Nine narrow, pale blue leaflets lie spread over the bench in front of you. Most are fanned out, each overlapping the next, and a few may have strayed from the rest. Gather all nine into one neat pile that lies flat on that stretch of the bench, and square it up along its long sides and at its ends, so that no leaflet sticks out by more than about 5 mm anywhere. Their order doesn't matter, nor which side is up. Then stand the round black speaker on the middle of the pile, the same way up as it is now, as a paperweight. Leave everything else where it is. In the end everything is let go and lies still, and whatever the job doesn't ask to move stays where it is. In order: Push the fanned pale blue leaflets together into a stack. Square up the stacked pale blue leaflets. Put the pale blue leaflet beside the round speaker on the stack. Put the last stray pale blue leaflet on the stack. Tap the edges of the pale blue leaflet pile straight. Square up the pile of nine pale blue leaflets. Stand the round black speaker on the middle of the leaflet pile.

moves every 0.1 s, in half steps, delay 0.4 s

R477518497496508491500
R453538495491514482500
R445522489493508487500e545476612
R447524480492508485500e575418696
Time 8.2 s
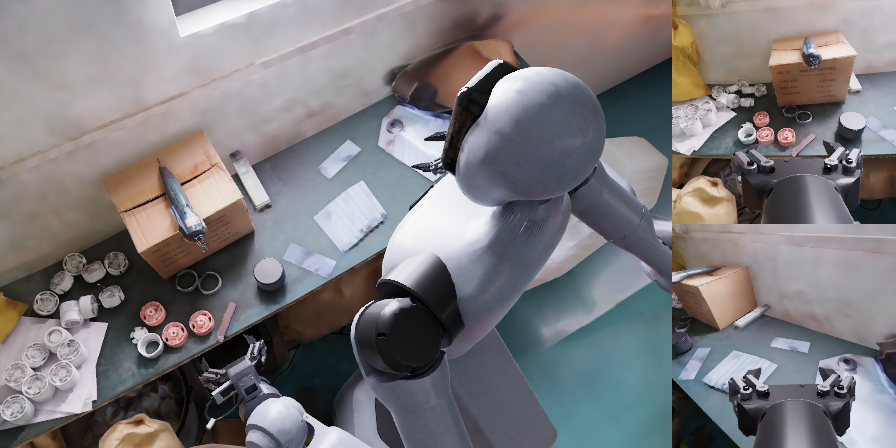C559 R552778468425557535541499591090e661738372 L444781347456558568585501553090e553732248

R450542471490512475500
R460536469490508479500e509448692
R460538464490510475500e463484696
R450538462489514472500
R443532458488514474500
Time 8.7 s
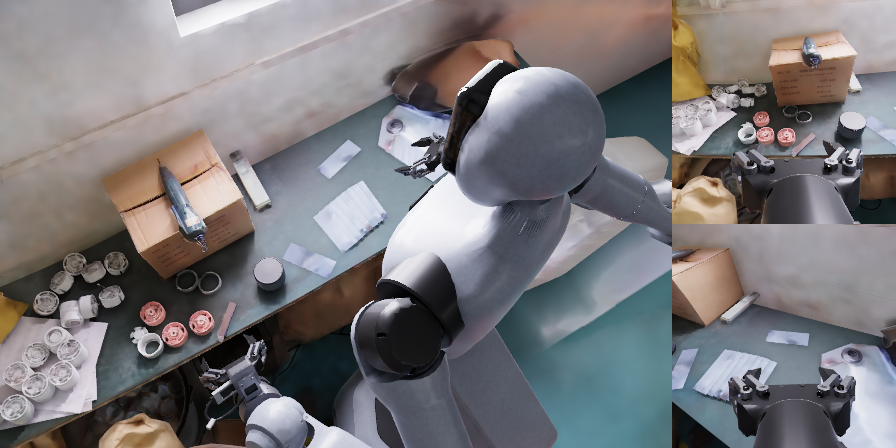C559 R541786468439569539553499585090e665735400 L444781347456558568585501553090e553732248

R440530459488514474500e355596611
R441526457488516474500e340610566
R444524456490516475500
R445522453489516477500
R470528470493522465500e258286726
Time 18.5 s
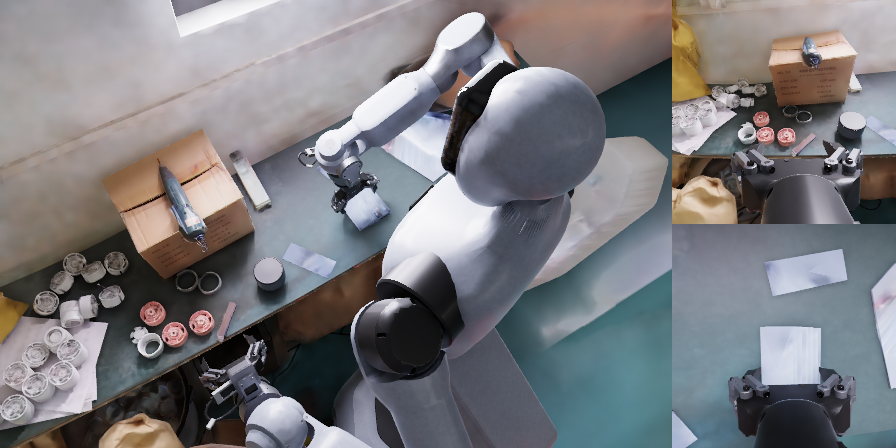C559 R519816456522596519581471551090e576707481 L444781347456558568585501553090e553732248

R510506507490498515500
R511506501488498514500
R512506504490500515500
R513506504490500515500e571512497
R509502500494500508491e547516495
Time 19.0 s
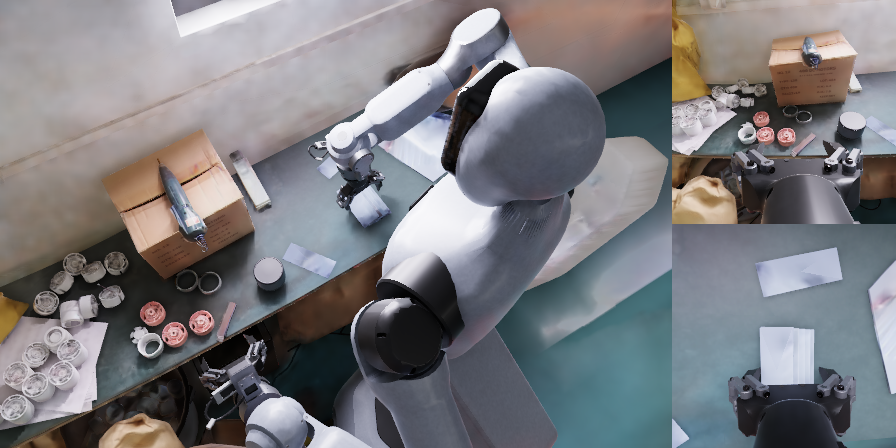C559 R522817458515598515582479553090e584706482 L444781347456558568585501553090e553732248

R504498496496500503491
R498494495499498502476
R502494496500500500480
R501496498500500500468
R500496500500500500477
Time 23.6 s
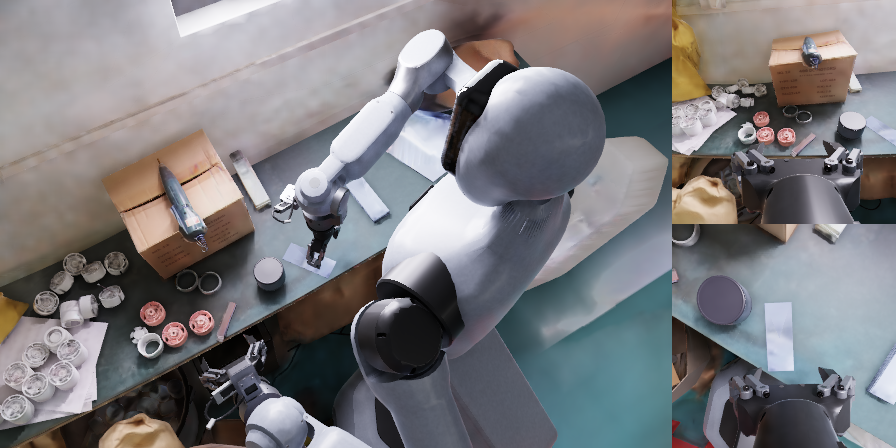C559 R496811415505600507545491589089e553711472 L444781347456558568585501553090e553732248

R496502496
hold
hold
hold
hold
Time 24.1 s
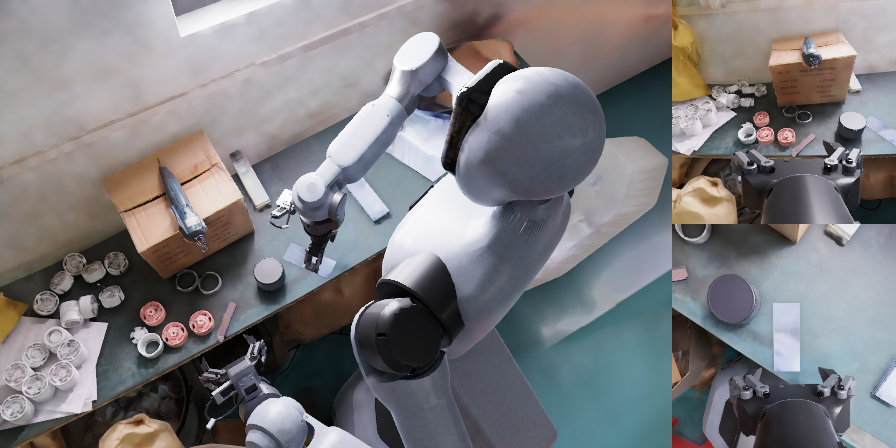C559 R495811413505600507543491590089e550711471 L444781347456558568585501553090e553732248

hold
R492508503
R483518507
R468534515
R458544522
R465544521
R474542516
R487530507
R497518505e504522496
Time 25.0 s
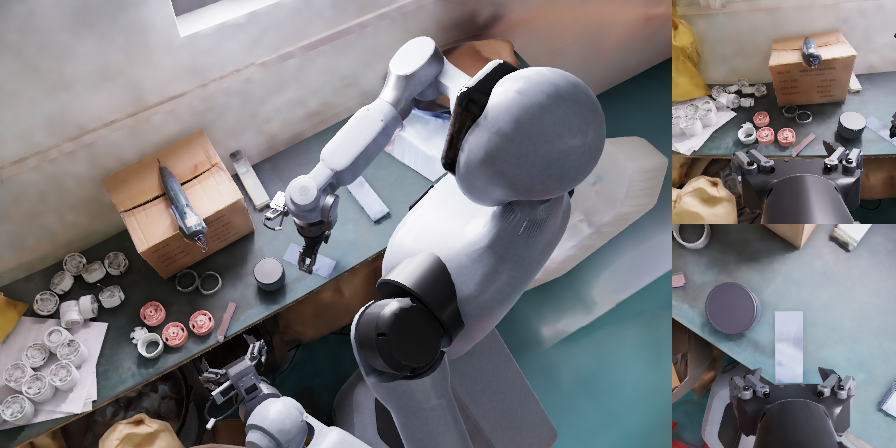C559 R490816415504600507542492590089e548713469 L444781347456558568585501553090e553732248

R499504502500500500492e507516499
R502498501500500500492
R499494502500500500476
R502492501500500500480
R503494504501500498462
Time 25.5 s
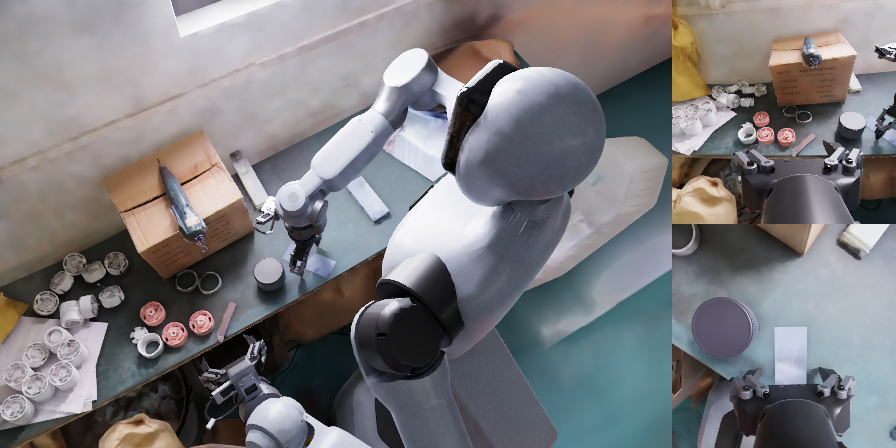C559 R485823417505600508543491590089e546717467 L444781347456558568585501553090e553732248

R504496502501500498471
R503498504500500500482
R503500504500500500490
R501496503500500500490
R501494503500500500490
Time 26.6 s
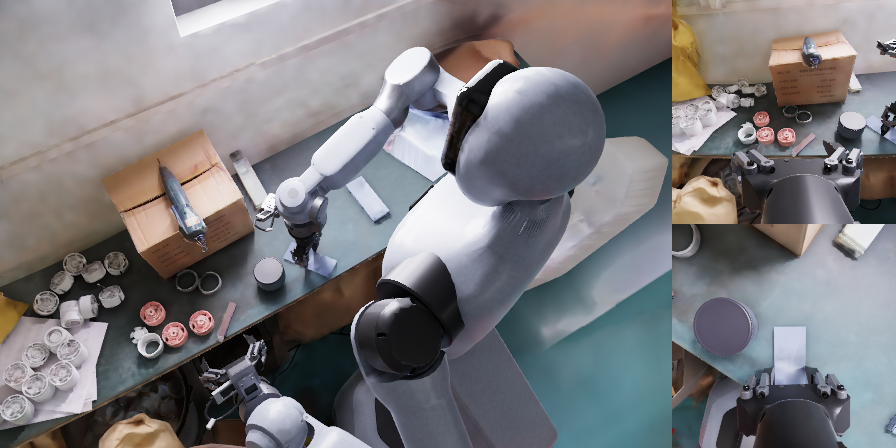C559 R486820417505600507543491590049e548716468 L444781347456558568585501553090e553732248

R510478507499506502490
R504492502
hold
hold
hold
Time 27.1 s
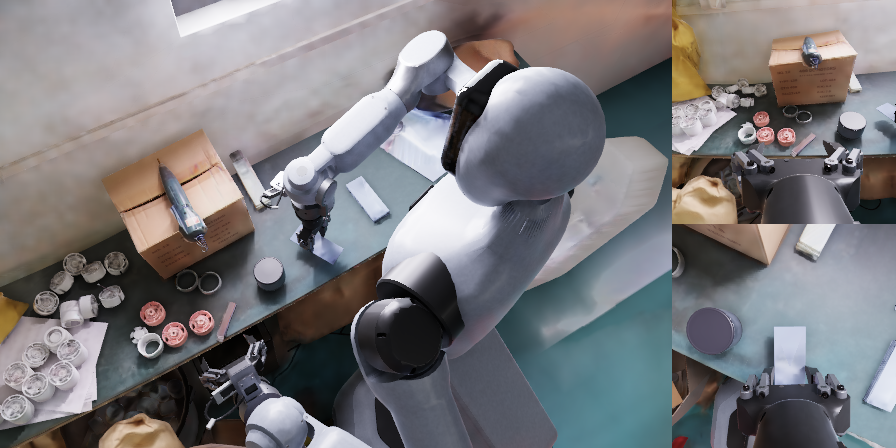C559 R491810422505600508555491583049e554711473 L444781347456558568585501553090e553732248

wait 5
R515498519500506500490
R530498535502512501490
R541500547502516501490
R548500548501516503490
R548500553501516503490
R530500529500510500490
R530500530500510500490
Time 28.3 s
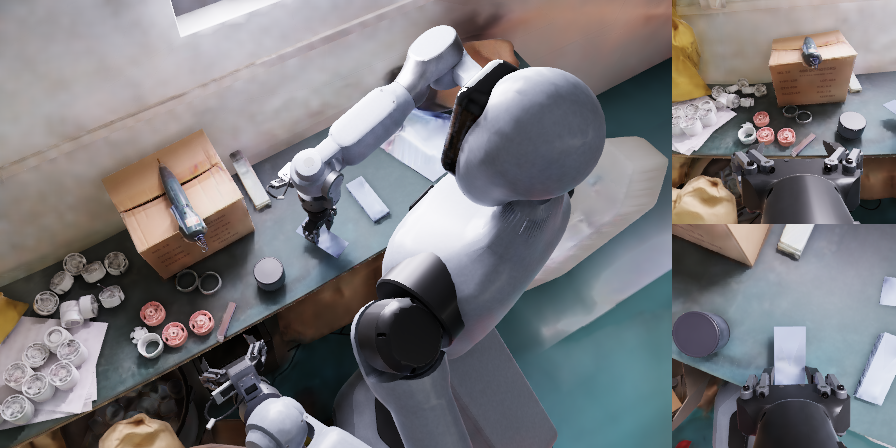C559 R495809427505600508560491580049e560710475 L444781347456558568585501553090e553732248

R541500543499514502490
R548500555501518503490
R530500533502510501490
R530500530502510501490
R539500542501514503490
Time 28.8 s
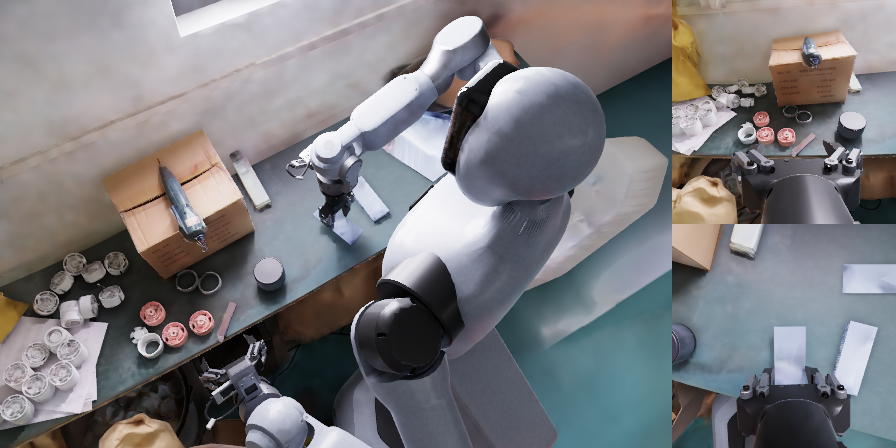C559 R506808440505600507570492571049e575708480 L444781347456558568585501553090e553732248

R545500549502516501490
R530500533500512500490
R523504525499508502490e537506498
R522508524499508502490
R521510521500508500490
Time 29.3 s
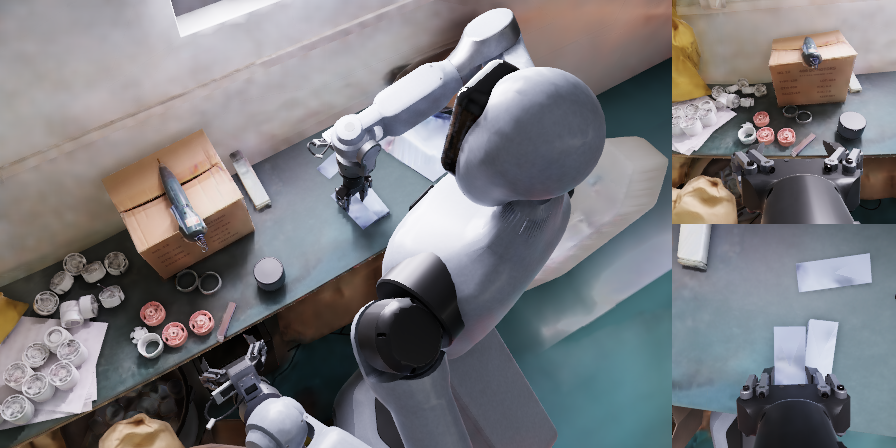C559 R515808450505600508578492562049e588706482 L444781347456558568585501553090e553732248

R513508518
R513508515502504501490
R512508512500504500490
R508504506
R503508504
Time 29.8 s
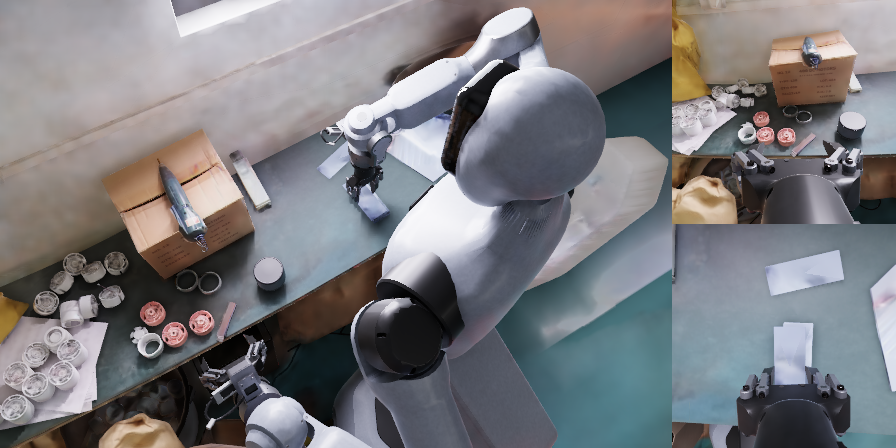C559 R521809456505600507582492556049e598706482 L444781347456558568585501553090e553732248

R501512503
R503514504
R502514501
R502514501
R500508500
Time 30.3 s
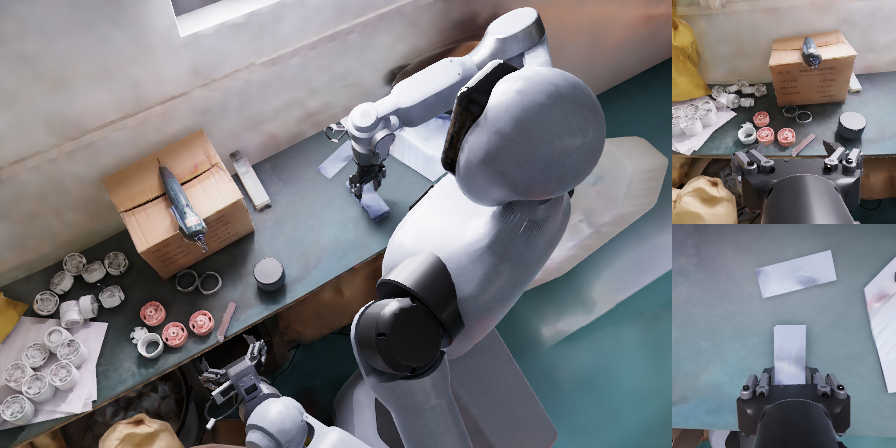C559 R523810458505600507583492555049e600706482 L444781347456558568585501553090e553732248

R499504502
hold
hold
hold
hold
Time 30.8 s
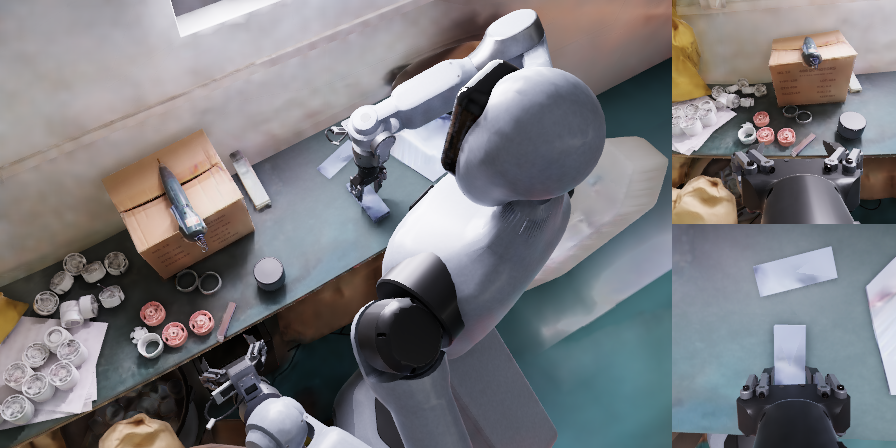C559 R524812459505600507583492555049e600706482 L444781347456558568585501553090e553732248

R500502500500502500526
R500502500500502500526
R499492502500502500530
R497482501500504500516
R488478510502516501514
R482480518503526504508
R476486526503532504500
R476492530503538504500
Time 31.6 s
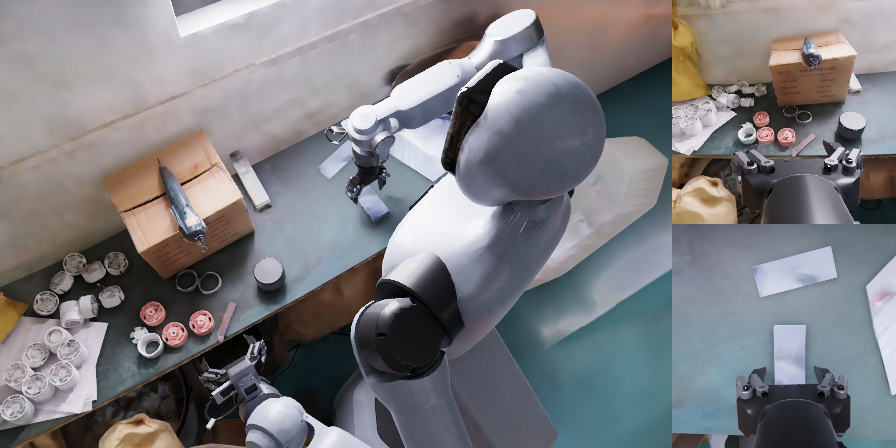C559 R523812459505600507584492554079e600706482 L444781347456558568585501553090e553732248

R473494531503538504500e496526496
R477494529501538503500e496532494
R475494528501540503500
R475494528501540503500
R475496528503538504500
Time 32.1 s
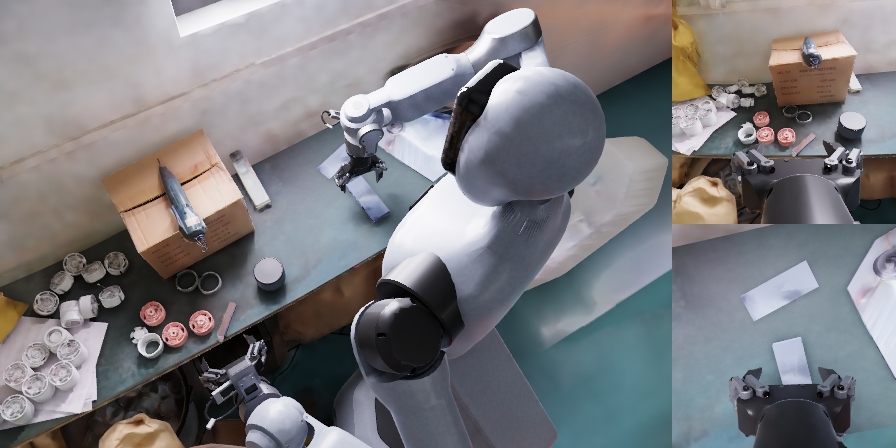C559 R518808465504600508596494526089e598707482 L444781347456558568585501553090e553732248

R477496529503538504500e493532492
R478494527501538503500e492540489
R476496526500540504500
R474494530501540503500
R477494529501538503500
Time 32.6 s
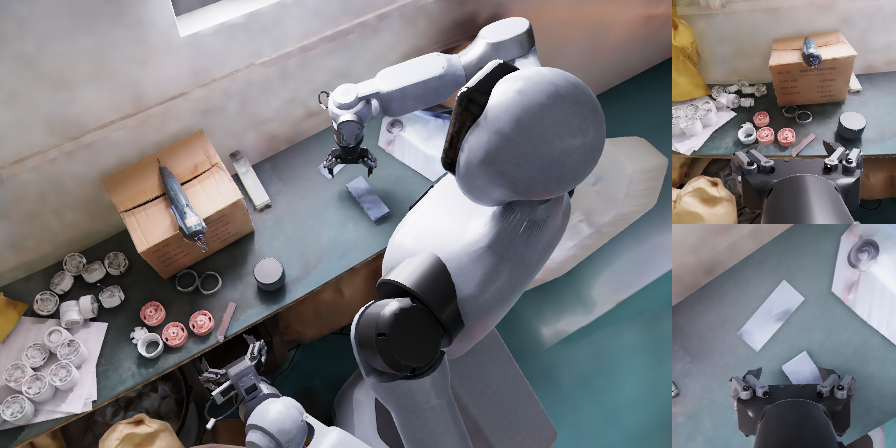C559 R511807472504600509600497491089e595712481 L444781347456558568585501553090e553732248

R475494528501538503500e485532490
R478494527501536503500e486538488
R485498513499524502500
R489498513499518502500
R489498513501518503500
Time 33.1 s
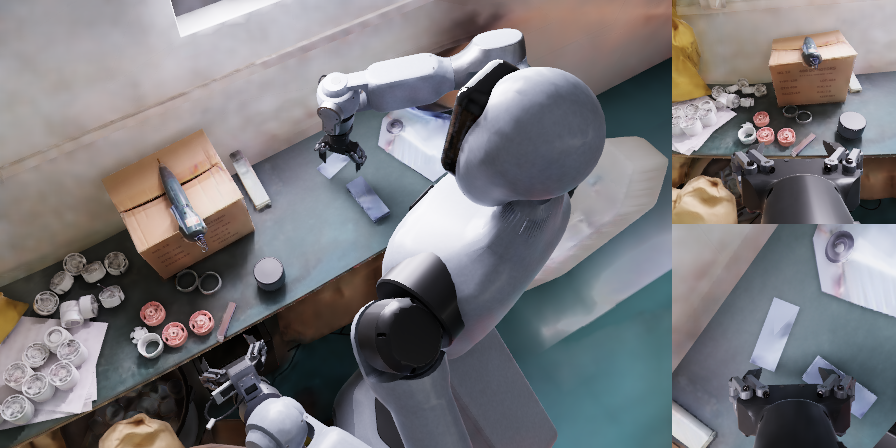C559 R506806478504600509592500460089e592717480 L444781347456558568585501553090e553732248

R489498513501518503500
R491498509500516500500e491520491
R494498508500512500500e493522492
R494500504499512502500
R494498508499512502500
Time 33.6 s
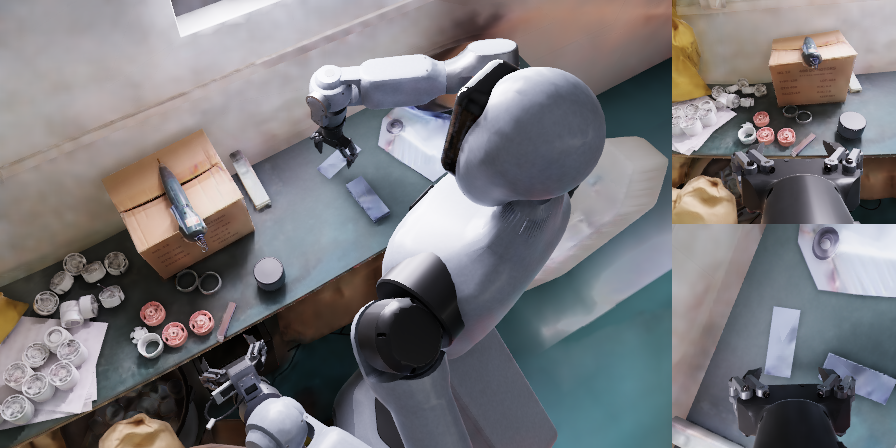C559 R502805482504600508581502442089e589722478 L444781347456558568585501553090e553732248

R492498507500512500500
R495498506500510500500
R497498501
hold
hold
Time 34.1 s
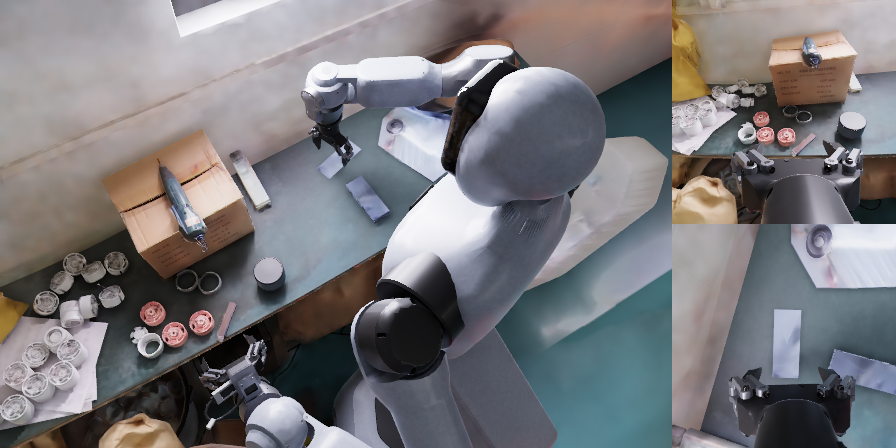C559 R500805485504600508574503433089e587725477 L444781347456558568585501553090e553732248

hold
R508512511
R516526521
R527546531
R530554535
R522538522e516530486
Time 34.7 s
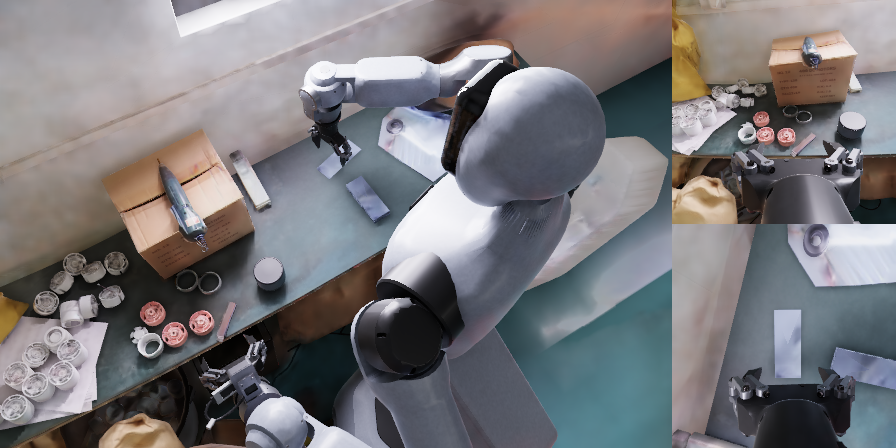C559 R499805485504600508573503431089e587725477 L444781347456558568585501553090e553732248

R511522510e507528486
R500518500
R502510501500500500492
R502500501500500500492
R500494500500500500476
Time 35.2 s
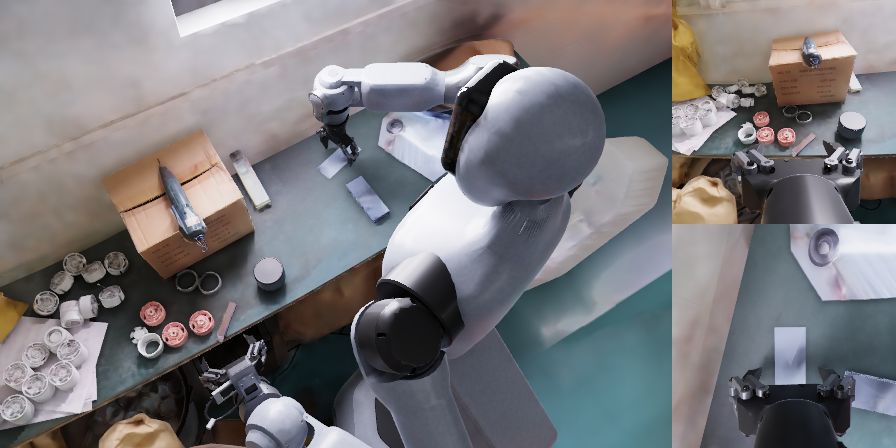C559 R504815492504600509573503431089e590730475 L444781347456558568585501553090e553732248

R500492500500500500480
R501494498500500500462
R503496499500500500472
R503498499500500500482
R503500499500500500490e500508496
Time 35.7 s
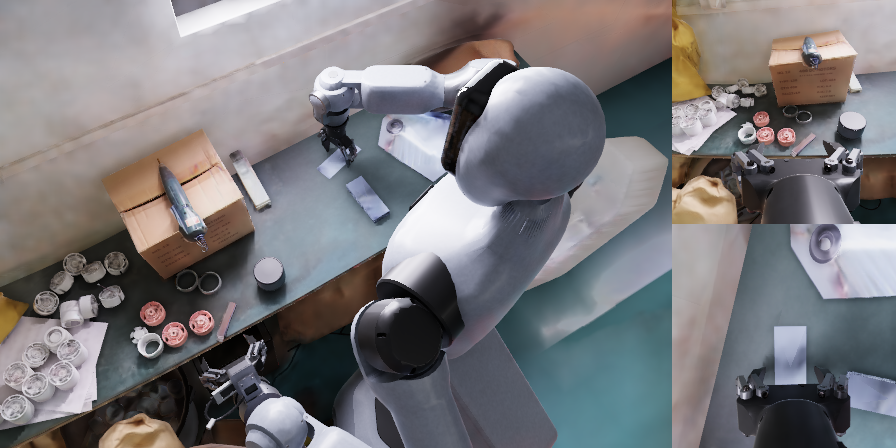C559 R504816492504600508573503431072e590731474 L444781347456558568585501553090e553732248

R501498498500500500490e500508496
R497494496498500499490
R500484496500498500490
R502476492500496500490
R512460475500488500490
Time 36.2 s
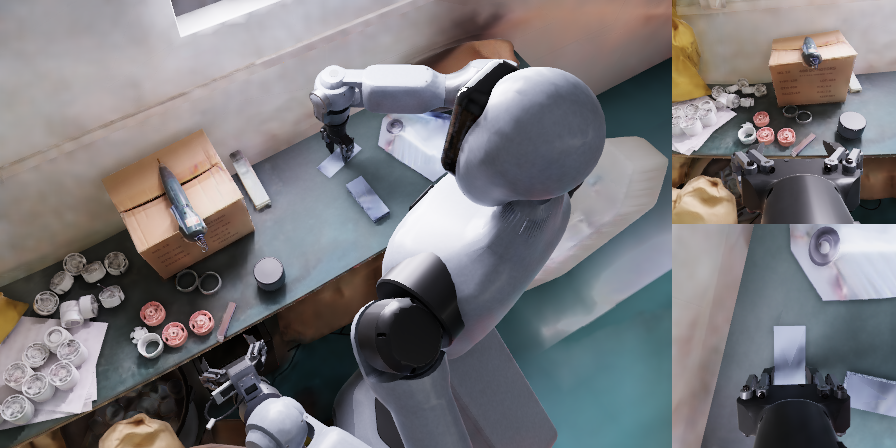C559 R505815492504600509572503431049e591731474 L444781347456558568585501553090e553732248

R519446462500482500490
R516454463501482498490
R511466470501484498490
R508484484500492500490
R504492500
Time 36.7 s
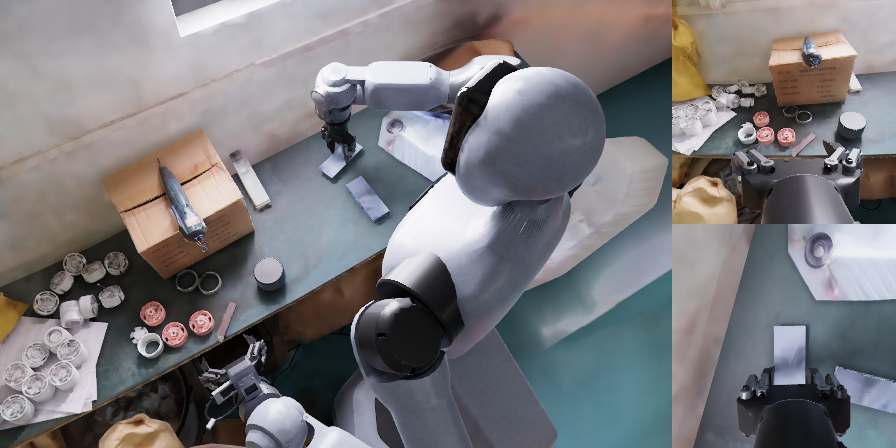C559 R506809488504600508576502435049e593729475 L444781347456558568585501553090e553732248

hold
hold
hold
R504500497500494500490 L512510526496504500490
R505502494498488499490 L526520551491506500490
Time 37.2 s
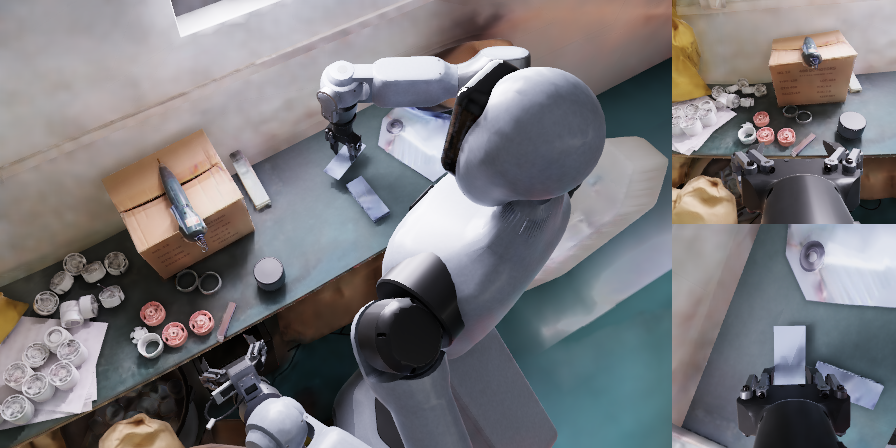C559 R508803483504600508581502442049e596725477 L444781347456558568585501553090e552732248

R504502491499488497490 L535518569492510498493
R503502495501494498490 L524508546496506498500e457498483
R507502490500486500490 L523508543496506500491e453494481
R511502483498476499490 L535520551492508498491
R514504480499474497490e511486505 L540518563492510498493
R511504479499474497490e508484506 L540516564491510500489e409504486
R512502481499474497490 L541514565491510500490e346466464
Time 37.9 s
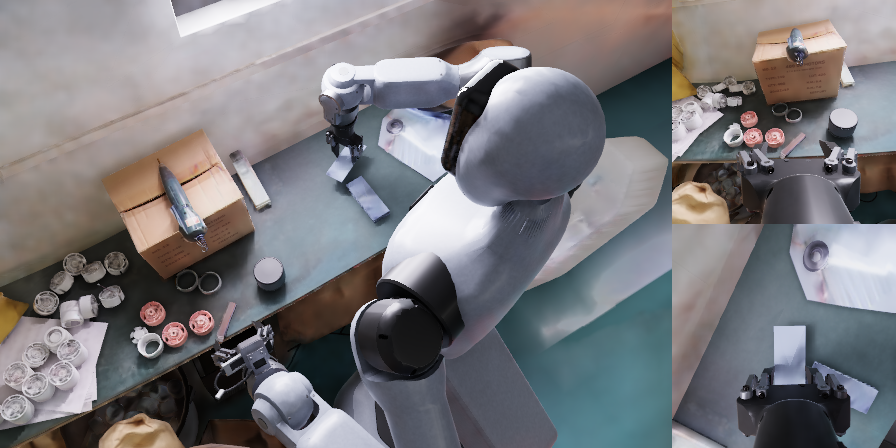C559 R509803481504600508586501449049e596725477 L449785357459563566587504550079e544734246

R511504483501474498490 L547518559490512497494
R512504481501474498490 L550518556490512497489
R512504479499472497490 L550518556489512499490
R512504481498474499490 L547516554491512500493e351492544
R512504481498476499490 L547514554491512500489
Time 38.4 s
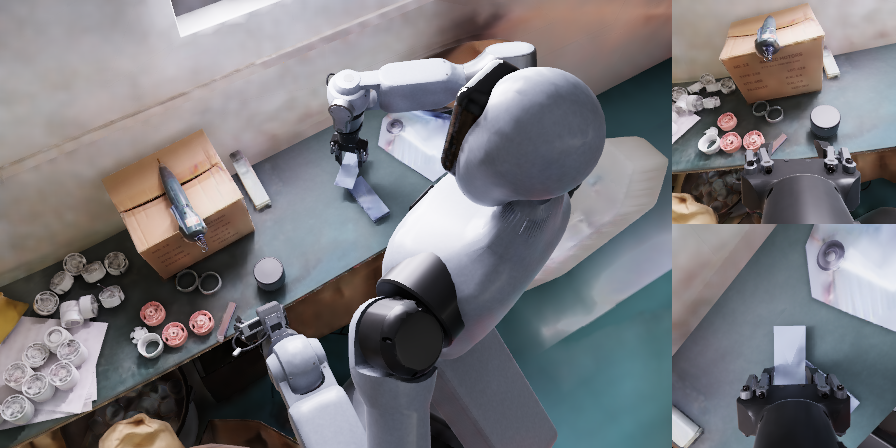C559 R513804476504600508596498473049e599723477 L458791373465570562590507543063e516733244

R513504478499474497490 L548516555489512499491
R512504479499474497490e504484504 L544514551491510500494e391514584
R512506481499474497490e505482507 L542514550490510502489
R513504482499472497490 L548514553489512499490
R512502481499474497490 L546512552491512500493e429520599
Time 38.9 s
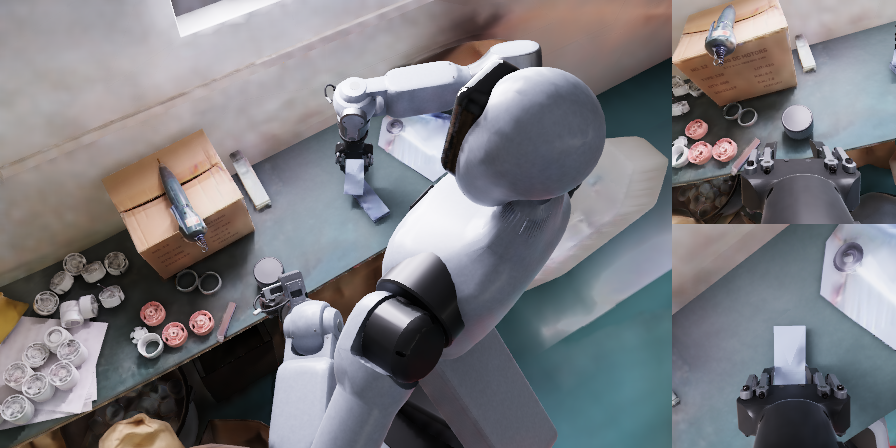C559 R515805471504600507600496494049e602722477 L469795385470575559593509536049e483732252

R511502483501476498490 L540510549492510503489
R512502481500472500490 L548514551491510500490
R512504481498474499490 L544512546491508500494e460518603
R512504481499476497490e502482505 L541512547491508500489e466514604
R512504479499472497490e499480506 L547512550491510500490
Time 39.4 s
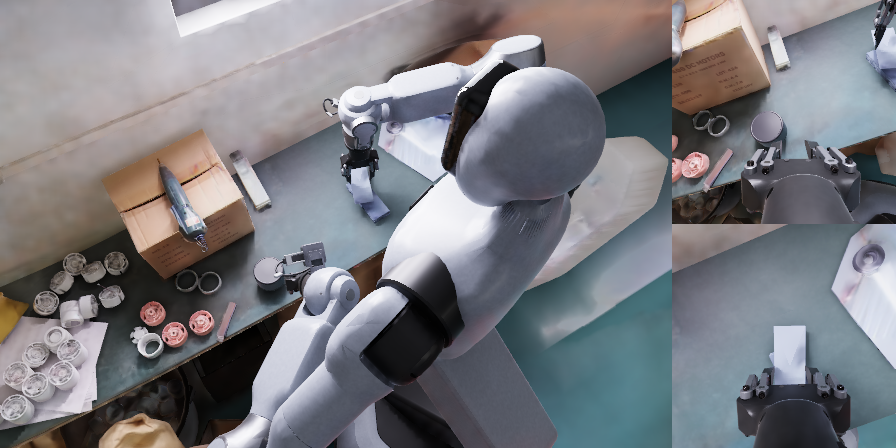C559 R519806466505600507598494518049e603719478 L480798397475581554595512528035e462737276

R511502483501474498490 L539510546491508500493
R509508487501480498490 L543512544491508500490e489510599
R509512487500480500490 L542512546490508502491e490502602
R508512488500482500490 L539510542490508502494
R506508492499490497490e495484506 L520506528496504500500
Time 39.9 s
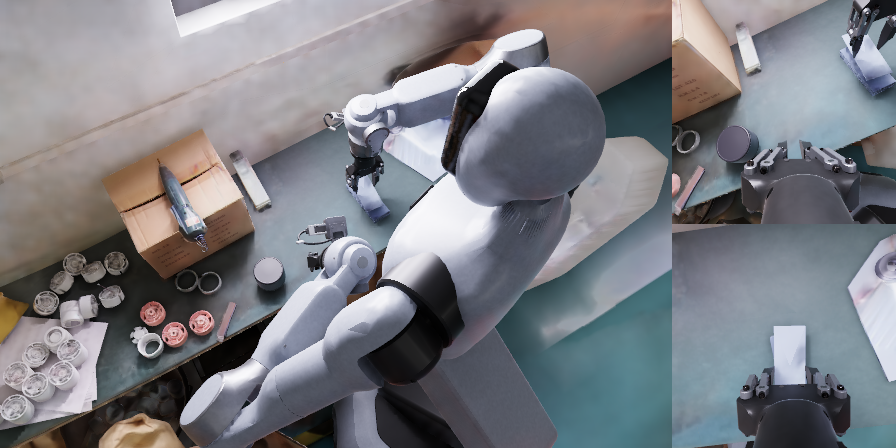C559 R522807461505600507591493542049e604716479 L493802409480585548597512519019e455744302

R501508498e490482506 L516506521496504500491e487480549
R497506505 L520508519496504500491e481470560
R500508504 L517504524496504503500
R498506504 L514506516
R499506502 L511502514497502501500e488472543
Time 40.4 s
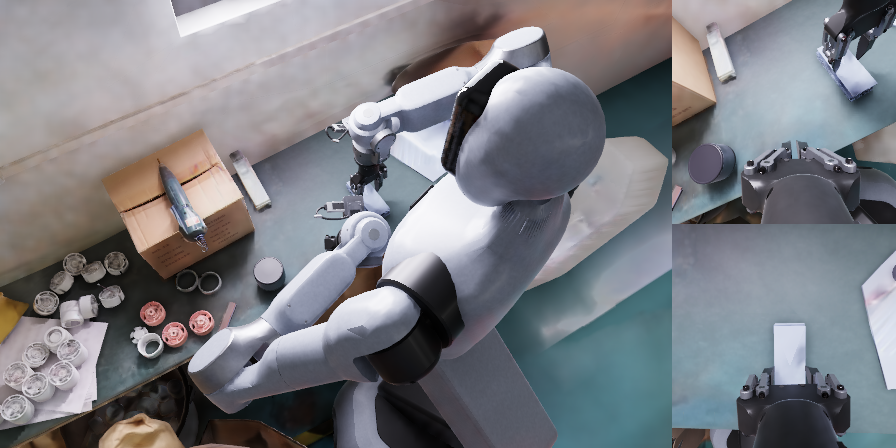C559 R524810458505600507584492554049e604715479 L502804417483589543598513513006e454746322

R499506502e494488504 L509504509e479458543
R499506502e493484505 L503500513499504502500
R498502504 L507504508
R498502504 L507502508e488466537
R496502503 L508504506497502501500e485454544
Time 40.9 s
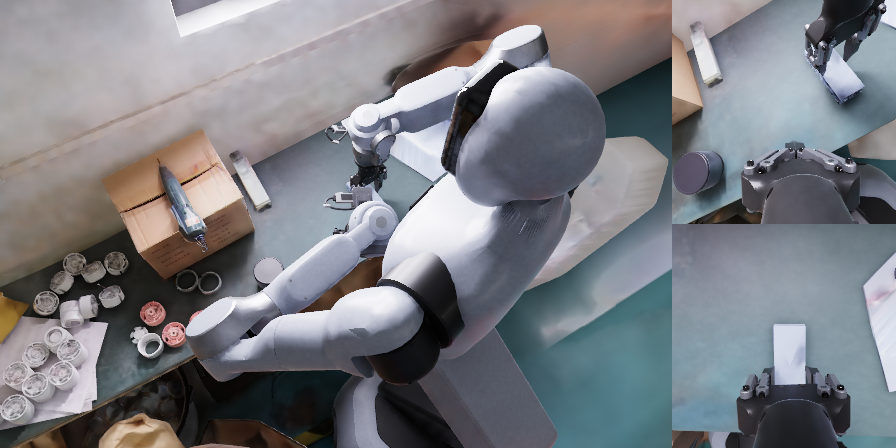C559 R524811458505600507584492554049e604714480 L507805421484590540599513510000e452741334

R496502503 L500500509
L500502504
Le496486509
Le495486506
hold
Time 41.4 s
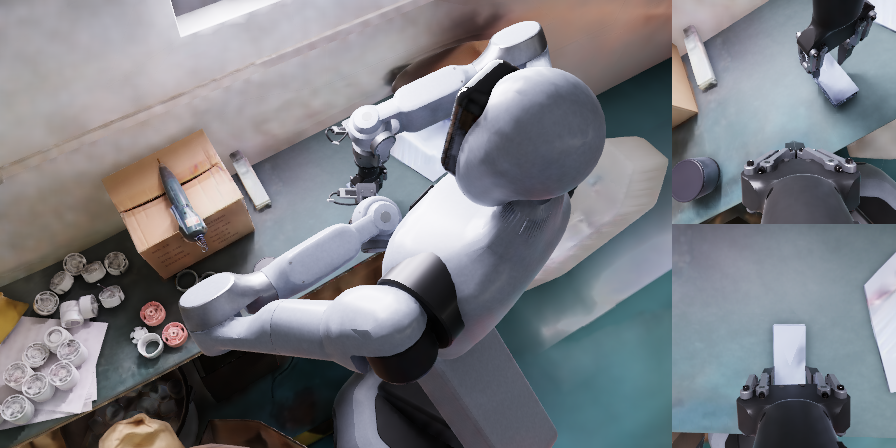C559 R524812458505600507584492554049e603712480 L509806423484591539599514508000e449733342

hold
hold
R500500500500498500526 L518504513
R500500500500498500526 L537510525
R488504521495500497520 L552516535e529492572
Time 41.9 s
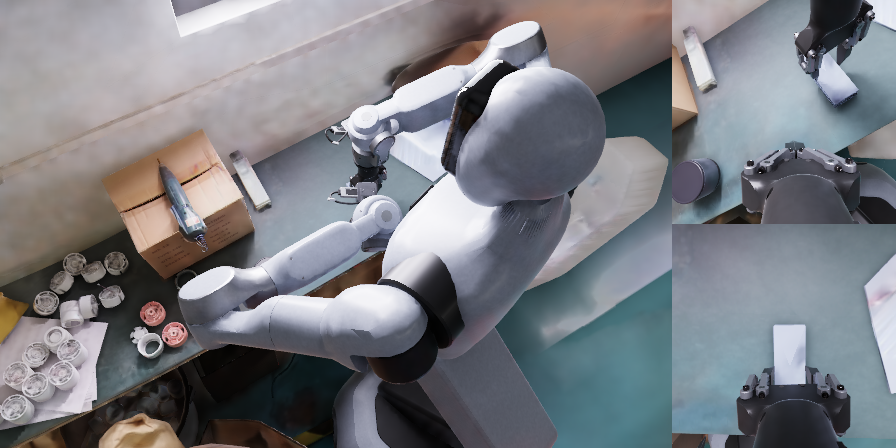C559 R524812458505600507584492554049e602713480 L509806424484591539599514508000e449731344

R475506541489502495506 L556518537e531484582
R466504559490504493500 L551514541
R478502540496502496500 L530512524
R477504542496502496500 L530520524e525486548
R471508550490500493500 L540528531e536488558
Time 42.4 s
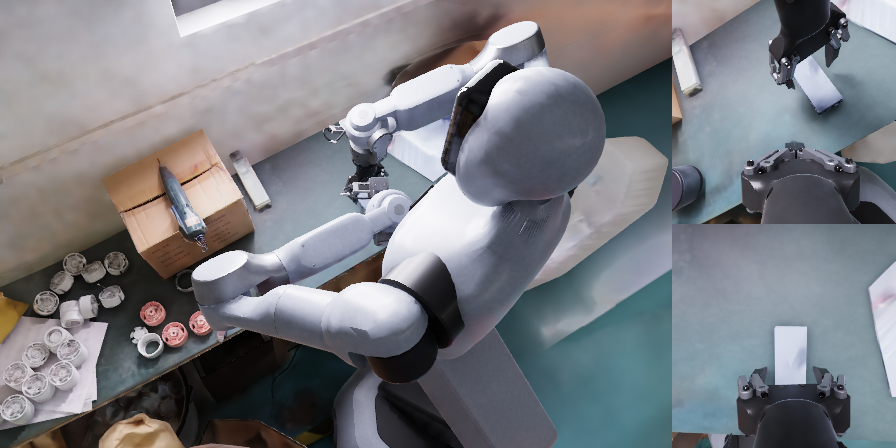C559 R522813460506600504583492555073e601713480 L518808429485591539599513508000e453732354

R468506560490502493500 L542524537
R483504539496504496478 L534526530
R496504518501504498478 L531526527
R501504503500500500460 L515522514
R502504501500500500471 L504518504
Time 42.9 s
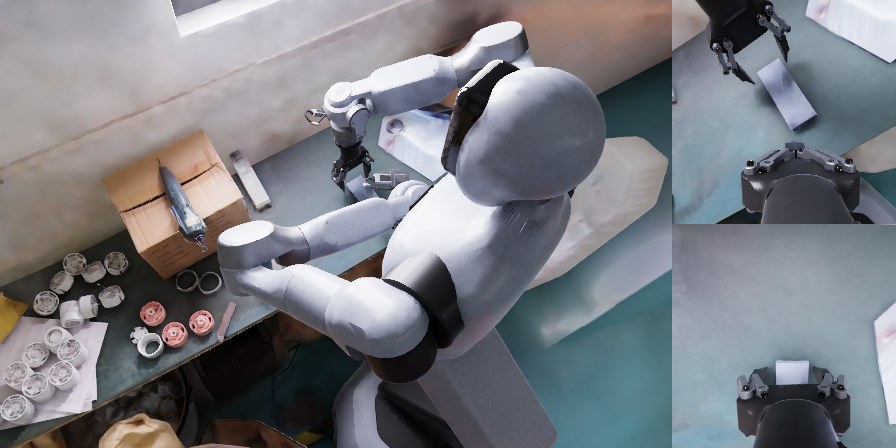C559 R515815471512599496583493555074e593713481 L529812438485591539599514507000e462731368

R503504499500500500482e496488503 L498510504
R506504496500500500495e496486503 L497504505
R507502495 L498500508
R509500491 L497500510
R510500489 L497500510
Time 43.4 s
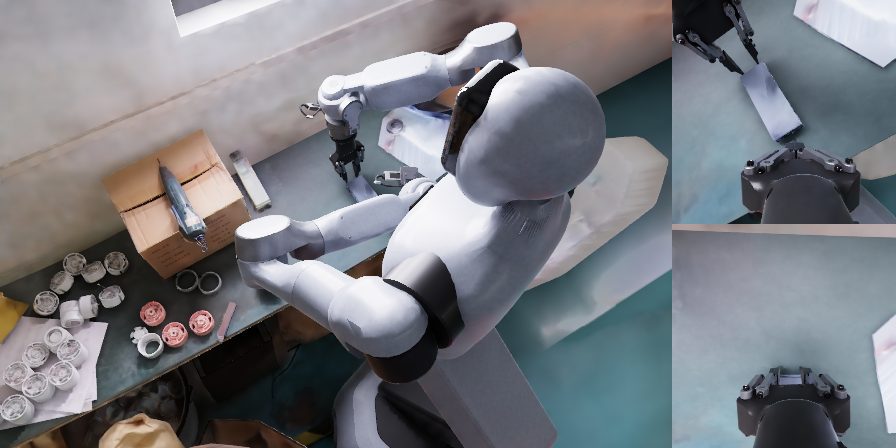C559 R513816474512599494584493554030e590713481 L534817442484591539599514508000e468734372

R511500487 L497500510
R506500492 L499500506
R504500496
R503500499499498497518 L503496495
R501496503499498497518 L507494486
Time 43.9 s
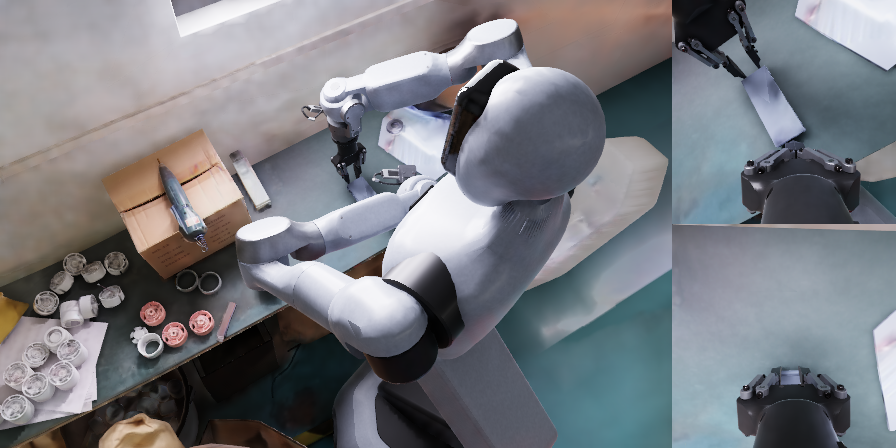C559 R514816473512599495584493554027e590712481 L533818444484591539599514508000e468735372

R500500504502500501540 L493474474
R499502506504500502533 L478456464e461462489
R502504501502500501521 L477458475e463454497
R505504485506498505506 L476456477
R512504470512498508500 L470452465
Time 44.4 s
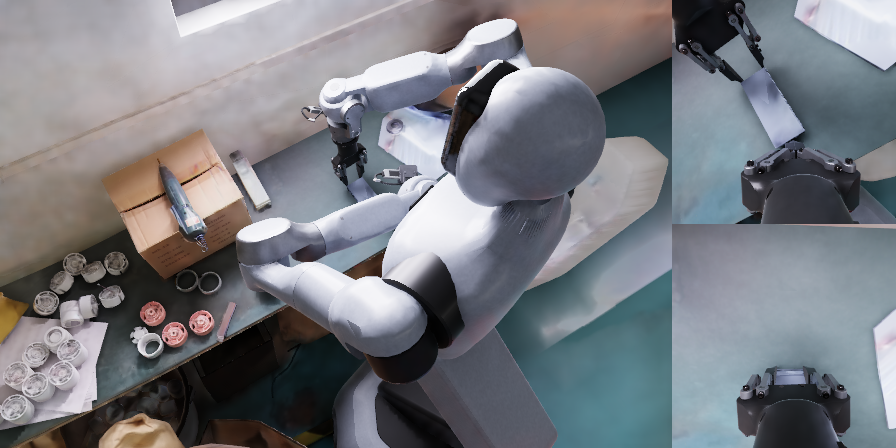C559 R514816473513599495584492554053e591712481 L533816441484591539599514508000e467734371

R514502467506498505500 L477458475
R507500481502496501489 L468480475502496496514e462456481
R502500496500498500489 L450494466504492496514e450454462
R503500499500500500491 L433496460505492498512
L463498471
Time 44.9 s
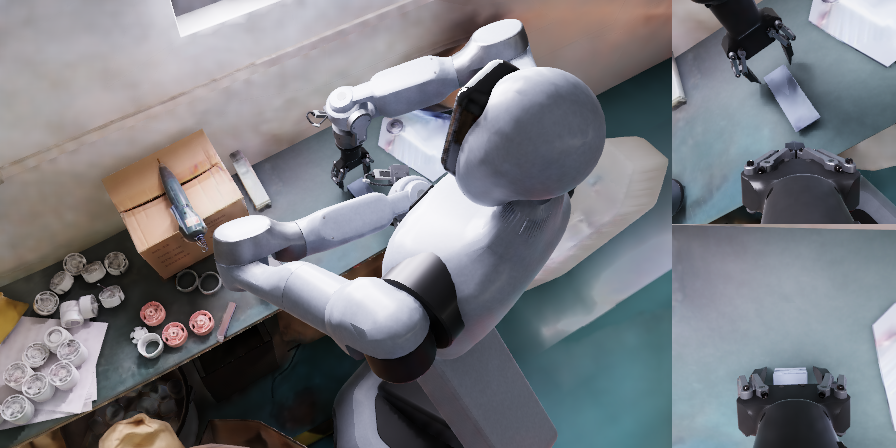C559 R515816471509600501584492553074e593712481 L527806435484591539599514508000e459726367

R501498498500500500481 L462498472502494496513
R501498498500500500482 L450498466505492494512e461468443
R503498499500500500487 L448500465504492496508e463462448
R502498501500500500495 L451498464504494497513
R500498500500500500495 L445498462504492496512
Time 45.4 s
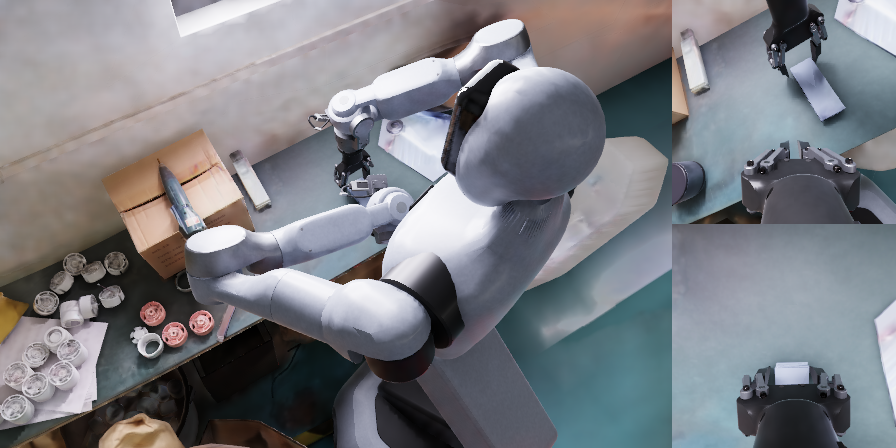C559 R516816469508600502584492554060e594712481 L515804428485590541598510514015e449719357

R500500500500500500495 L455498469504494497508
R500498500500500500525 L457498470504494497513
R500498500500500500525 L449498463504492496511
R500498500500500500518 L453500468502492496508
R517500475504500502505 L464498473502494496511
